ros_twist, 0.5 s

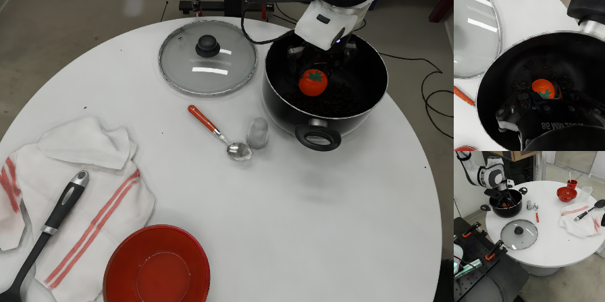R 471 154 41, -3 0 -100, -7 100 0, 53. Camera 903 -43 549, -45 1 -89, 2 100 0

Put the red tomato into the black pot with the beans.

twist: {linear: {x: 0.000, y: 0.000, z: -0.005}, angular: {x: -0.01, y: 0.01, z: 0.00}}
gripper: {position: 0.013}
